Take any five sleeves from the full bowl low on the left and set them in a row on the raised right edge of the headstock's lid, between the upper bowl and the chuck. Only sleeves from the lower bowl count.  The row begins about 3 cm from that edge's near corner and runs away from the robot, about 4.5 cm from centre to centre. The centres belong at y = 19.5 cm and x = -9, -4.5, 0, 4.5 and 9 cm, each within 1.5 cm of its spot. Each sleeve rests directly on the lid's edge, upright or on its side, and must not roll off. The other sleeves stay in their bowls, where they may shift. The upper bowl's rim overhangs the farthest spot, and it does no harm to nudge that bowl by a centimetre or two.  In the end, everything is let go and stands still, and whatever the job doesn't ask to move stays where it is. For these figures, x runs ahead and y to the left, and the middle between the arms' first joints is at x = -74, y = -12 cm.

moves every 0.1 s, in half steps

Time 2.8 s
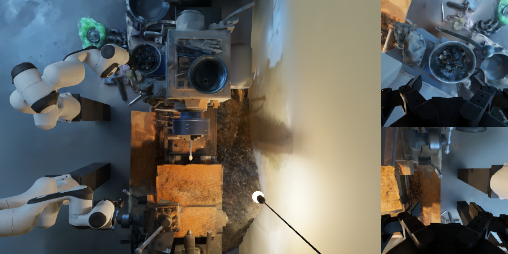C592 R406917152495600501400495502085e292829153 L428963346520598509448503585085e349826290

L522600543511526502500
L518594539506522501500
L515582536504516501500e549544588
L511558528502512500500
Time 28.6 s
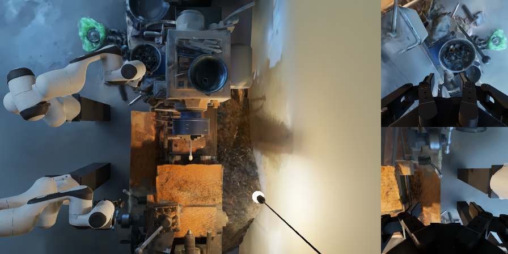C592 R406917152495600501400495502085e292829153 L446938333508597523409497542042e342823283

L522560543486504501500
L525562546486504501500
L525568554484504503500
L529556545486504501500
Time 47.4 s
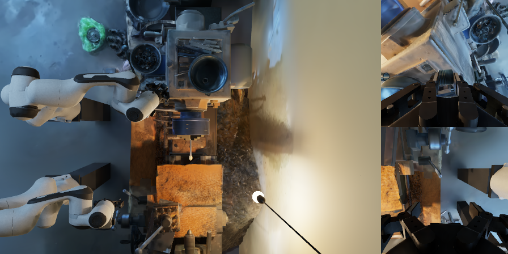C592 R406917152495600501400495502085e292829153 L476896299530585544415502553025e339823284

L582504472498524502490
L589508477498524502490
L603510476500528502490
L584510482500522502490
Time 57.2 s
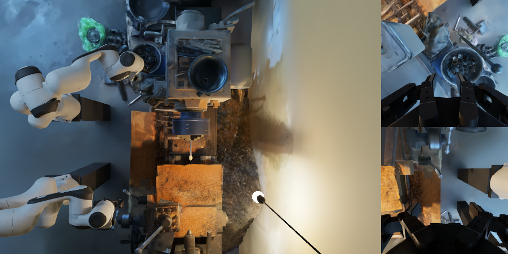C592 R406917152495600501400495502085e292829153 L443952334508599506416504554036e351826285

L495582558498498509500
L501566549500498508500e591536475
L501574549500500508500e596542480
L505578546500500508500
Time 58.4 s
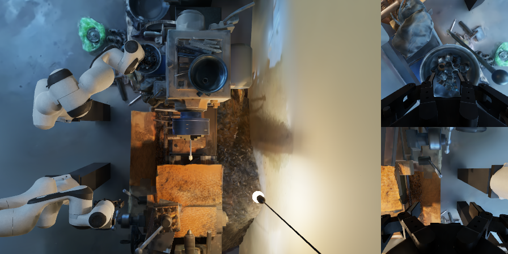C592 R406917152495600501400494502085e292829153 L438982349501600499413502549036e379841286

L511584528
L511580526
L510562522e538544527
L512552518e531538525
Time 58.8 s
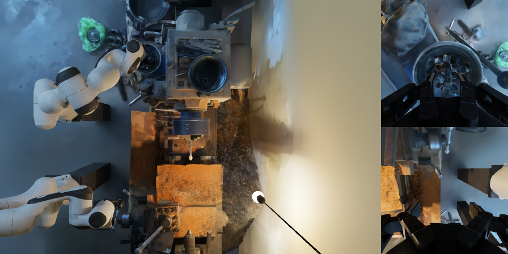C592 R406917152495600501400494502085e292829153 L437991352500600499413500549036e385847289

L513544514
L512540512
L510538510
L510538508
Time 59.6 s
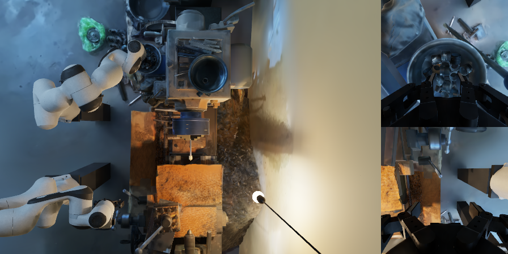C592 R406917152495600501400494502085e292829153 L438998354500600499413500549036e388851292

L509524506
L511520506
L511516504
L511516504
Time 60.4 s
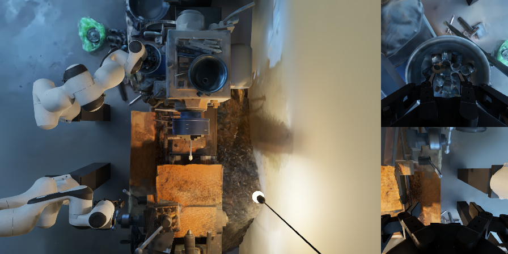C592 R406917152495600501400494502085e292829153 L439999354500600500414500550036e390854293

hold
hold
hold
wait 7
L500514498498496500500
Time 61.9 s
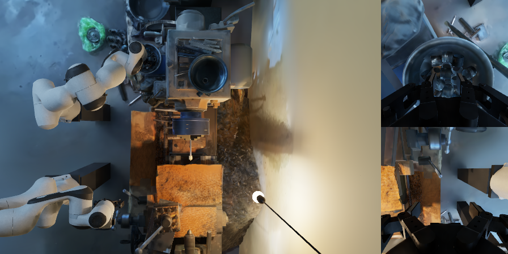C592 R406917152495600501400494502085e292829153 L438999353500600499412501548036e391856294

L505540505
L507536507
L507532507
L507532505
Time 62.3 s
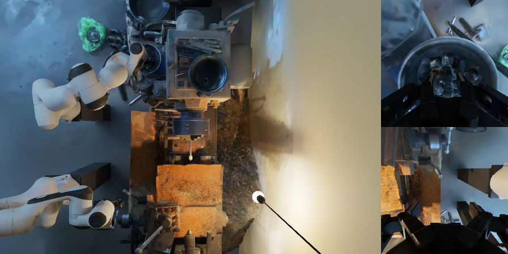C592 R406917152495600501400494502085e292829153 L438999353500600499412500547036e393859295

L505532505
L505532505
L505526505
L505526505
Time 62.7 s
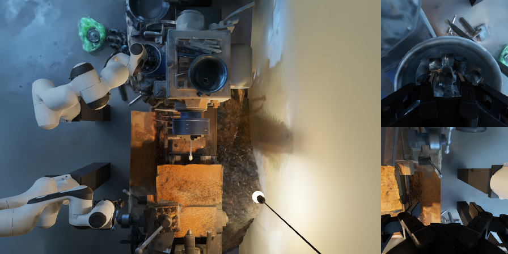C592 R406917152495600501400494502085e292829153 L438999353500600499412500547036e394862296

L507526505
L507522505
L505518505
L505514505
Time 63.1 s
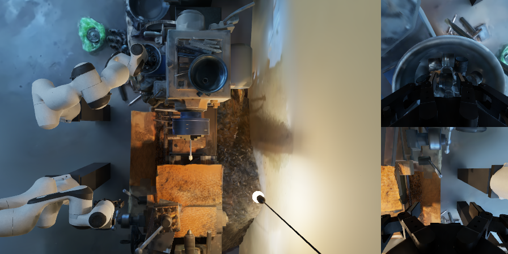C592 R406917152495600501400494502085e292829153 L439999353500600499412500547036e395863296

L505512505
L505510505
L505510503
L503510504
L502508502
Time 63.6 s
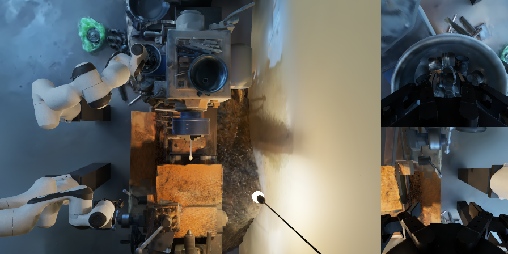C592 R406917152495600501400494502085e292829153 L439999354500600499412500547036e395864296

L500506502
L500502502
hold
hold
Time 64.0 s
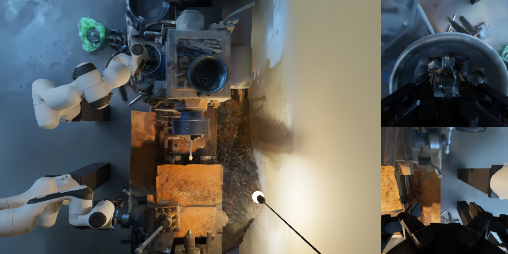C592 R406917152495600501400494502085e292829153 L439999354499600499412500547036e396865296

hold
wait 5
L500498498500500500464
L500498498500500500464
L500498498500500500468
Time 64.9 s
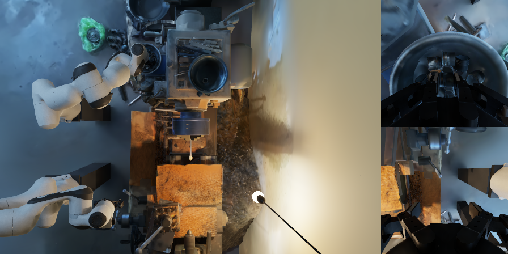C592 R406917152495600501400494502085e292829153 L439999354500600499412500547024e396865296

L500498498500500500476
L500498498500500500476
L500498498500500500476
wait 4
L500490498
L500480498
L500466498
L496452499
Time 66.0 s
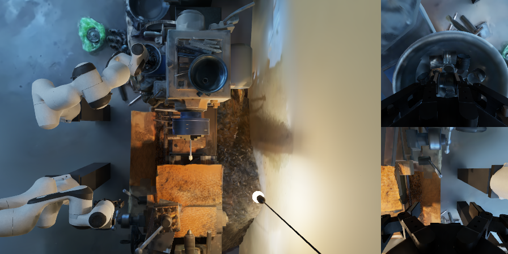C592 R406917152495600501400494502085e292829153 L440999354501600500412501547024e395863296

L493430505506500499490
L490412512510500498490
L487392519514500497490
L485380527515500495490
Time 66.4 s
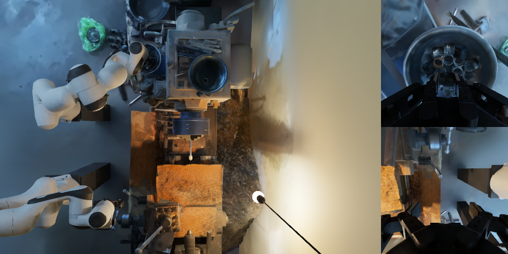C592 R406917152495600501400494502085e292829153 L442999358504600505412501547024e392857293

L483408517512500498490
L481442506506498501490
L481474497
L481494495503498506490
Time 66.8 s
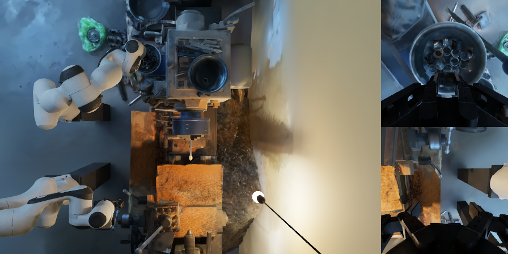C592 R406917152495600501400494502085e292829153 L441993360507599507412502548024e387850291

L485500495503498506490
L487500498503498506490
L492498500
L496496503
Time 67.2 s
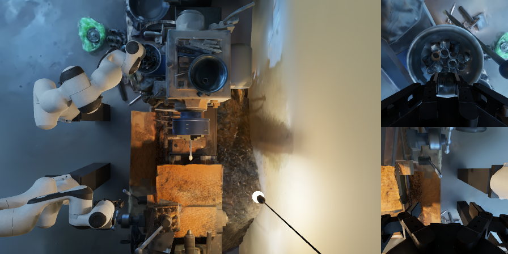C592 R406917152495600501400494502085e292829153 L440993359504600508412500547024e387850290

L498496502
hold
hold
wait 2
L500460488
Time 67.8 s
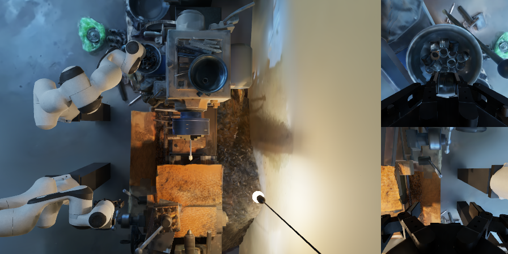C592 R406917152495600501400494502085e292829153 L439993359504599509412499547024e386849289

L502420477502502498490
L505380460501504496490
L507356442501506494490
L506348426499508494490
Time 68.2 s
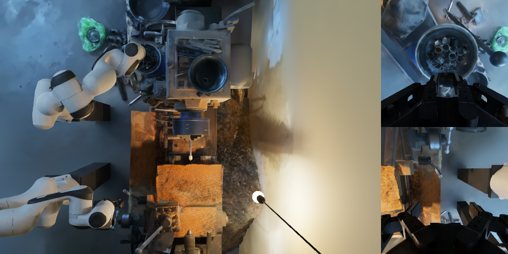C592 R406917152495600501400494502085e292829153 L442977357506599515413498549024e378841283

L504350416500510492490
L507356407500512492490
L508364401500514492490
L513370396500514490490
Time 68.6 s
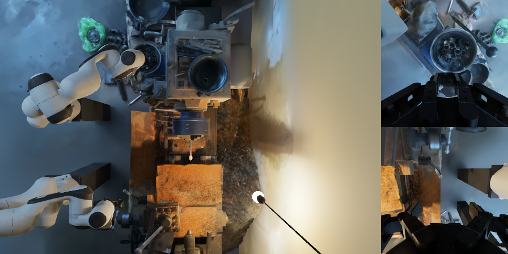C592 R406917152495600501400494502085e292829153 L445955346510597521417497555024e359829280

L517372395500514490490
L519372395500514488490
L521368398500514488490
L525360404501514486490e367496574
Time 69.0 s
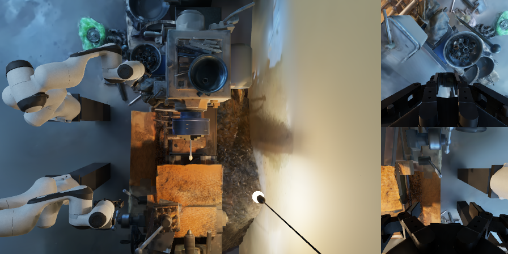C592 R406917152495600501400494502085e292829153 L449938330517596523422499562024e338824292

L524356410504514487490e390500545
L525358418508512488490
L527360426511512492490
L540364429515512491490
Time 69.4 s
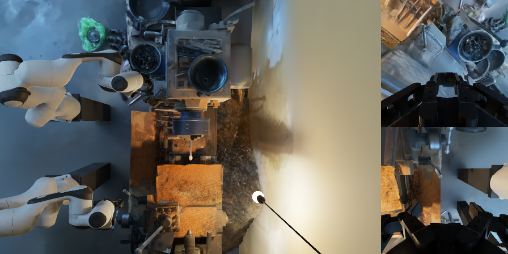C592 R406917152495600501400494502085e292829153 L454919313526594523428503569024e325824297

L551368433515510493490
L571380436517510493490
L587392435517510495490
L598422447516508497490
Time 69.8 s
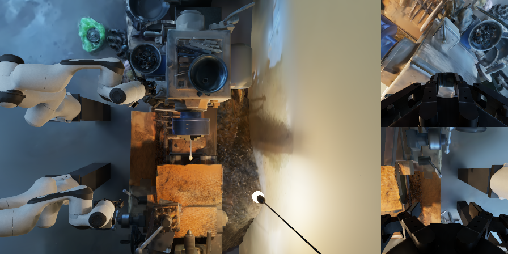C592 R406917152495600501400494502085e292829153 L463902301535590525434504575024e325824296

L602448460516506499490
L607468472514504499490
L586482482511502502490
L593492486509502502490
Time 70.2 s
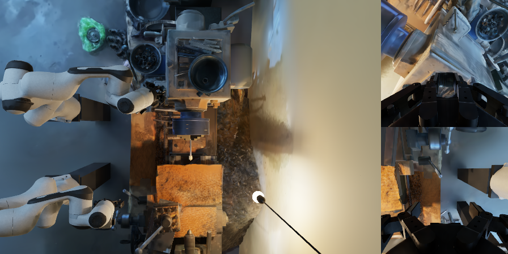C592 R406917152495600501400494502085e292829153 L474897295537588530436501577024e334823289

L602500491506504501490
L614504491506506501490
L599504496506506501490
L602506493506504501490
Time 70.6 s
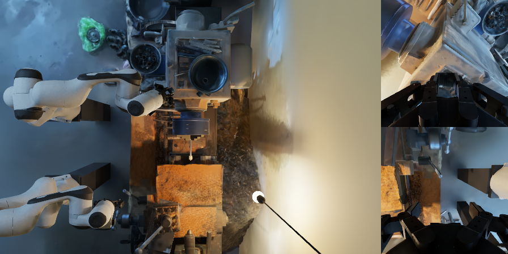C592 R406917152495600501400494502085e292829153 L485898293538587530437500578024e344824281

L608508490
L618510490
L603510495
L596522500
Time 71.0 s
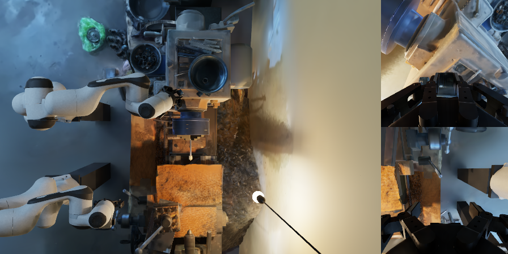C592 R406917152495600501400494502085e292829153 L496900291538587531437500578024e354827273

L586532502
L578536502
L569536501
L557526501
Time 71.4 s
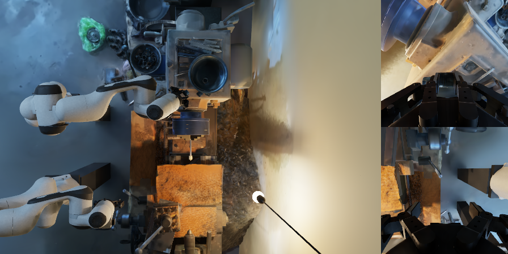C592 R406917152495600501400494502085e292829153 L503905291538587532437499578024e362831268

L547524501
L539522501
L533522500
L529522501
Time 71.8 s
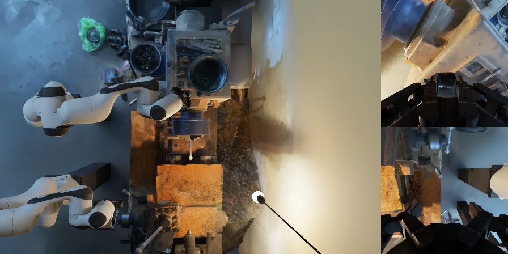C592 R406917152495600501400494502085e292829153 L506908292538587533437498577024e365833266

L529518501
L526520499
L524522499
L524522498
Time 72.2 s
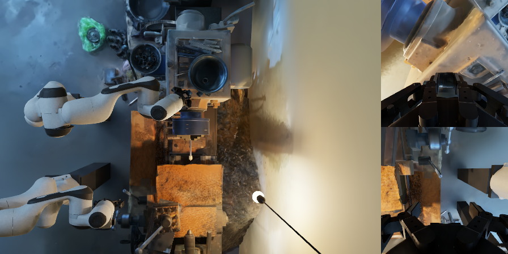C592 R406917152495600501400494502085e292829153 L506910292538587533437498577024e366833266

L522520498
L520516498
L520512498
L520508498
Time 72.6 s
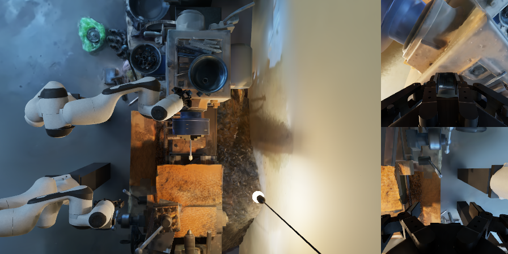C592 R406917152495600501400494502085e292829153 L507911292538587533437498578024e367834265

L518508499
L518506501
L514504501
L512500500
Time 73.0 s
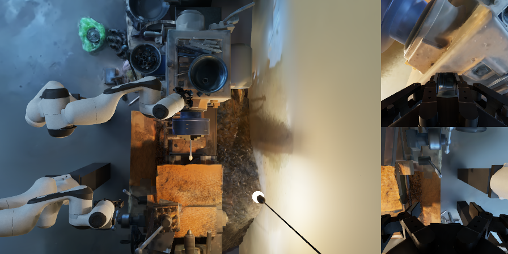C592 R406917152495600501400494502085e292829153 L509912292538587531438499578024e368835265

L506498499
hold
hold
L496500501
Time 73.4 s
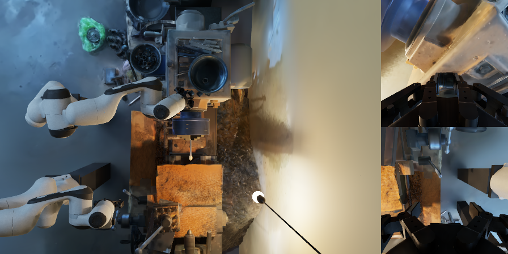C592 R406917152495600501400494502085e292829153 L510912292538587532438499579024e369835265

L496500501
L496500501
L496500499
L496500499
L496500499
L496500499
L496500499
L496500499500500500516
L496500499500500500516
L496500499500500500516
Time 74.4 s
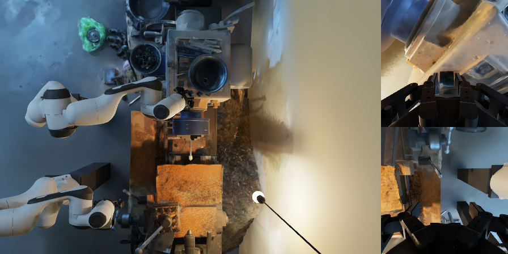C592 R406917152495600501400494502085e292829153 L510912292538587532438499579035e369835265

L496500499500500500509
L496500499
L496500499
L496500499
L496500499
L496500499
L496500499
L496500501
L489482498
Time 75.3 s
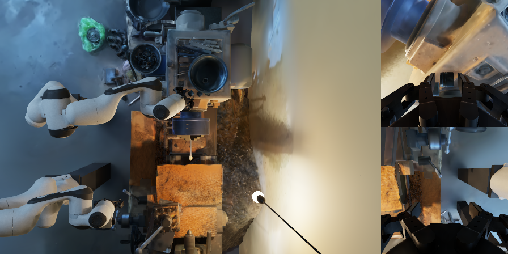C592 R406917152495600501400494502085e292829153 L509912291538587531438499579040e368835265

L485464495
L460438495
L434420496
L411430505498494502500
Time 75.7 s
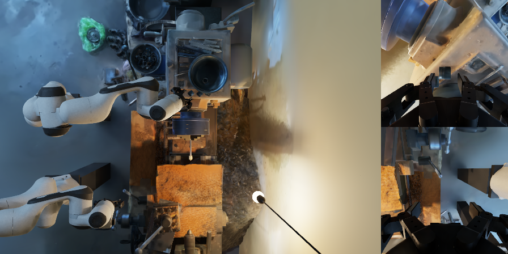C592 R406917152495600501400494502085e292829153 L505904290539587532439499579040e363831267

L398446509496492501500
L391466516494490501500
L415484512496492501500
L415492512494488501500
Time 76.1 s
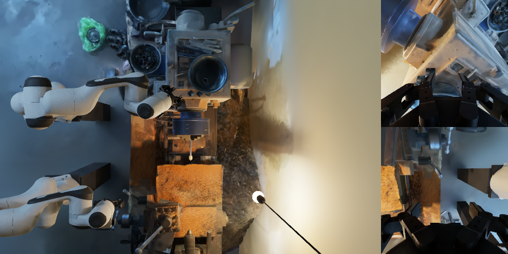C592 R406917152495600501400494502085e292829153 L493898292537587532436500577040e352826274

L411494515492484501500
L404492518492480501500
L423490514494486501500
L423494521492482501500
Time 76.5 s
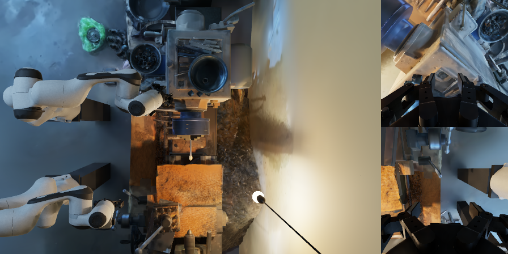C592 R406917152495600501400494502085e292829153 L480898295533589531430501571040e341823283

L419500525490478502500
L413506533490472502500
L432504527494478499500
L438514536494476499500
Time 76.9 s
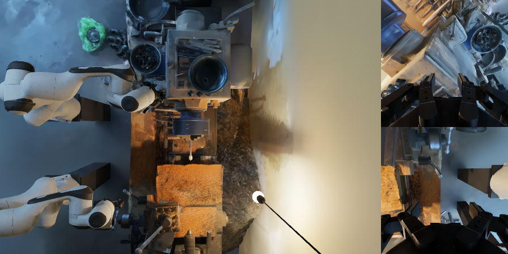C592 R406917152495600501400494502085e292829153 L469900298528591529423504563040e334823290

L441526544492474500500
L437538555492470501500
L452528548494476501500
L461536550494476501500
